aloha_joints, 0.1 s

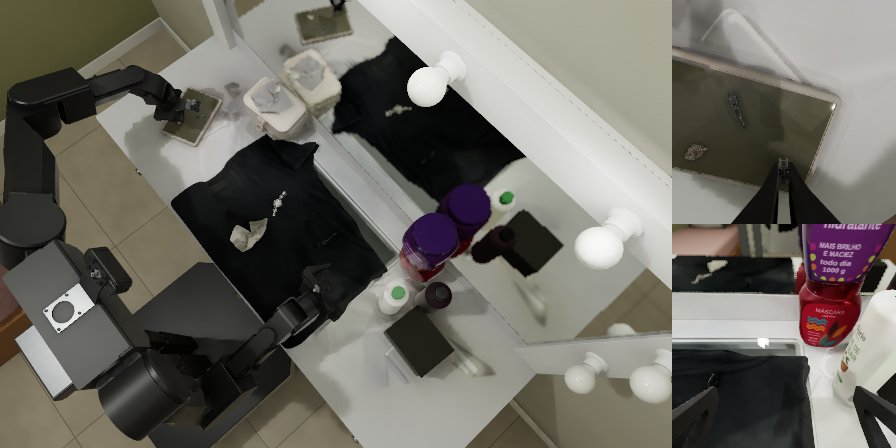R joints 2 5 -2 -113 -5 0 43, 440 -236 169, 93 -2 -36, -1 -100 2, 99. L joints 56 -63 -79 61 56 -46 -44, 416 490 75, 10 -8 -99, -76 -65 -3, 7. Camera 301 -384 1367, 19 22 -96, 75 -66 0
[0.979, -1.106, -1.386, 1.060, 0.978, -0.800, -0.775, 0.07, 0.037, 0.096, -0.042, -1.976, -0.085, 0.000, 0.744, 0.99]

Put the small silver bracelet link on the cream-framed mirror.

[0.939, -1.046, -1.403, 1.000, 0.946, -0.795, -0.727, 0.00, 0.037, 0.096, -0.042, -1.976, -0.085, 0.000, 0.744, 0.99]
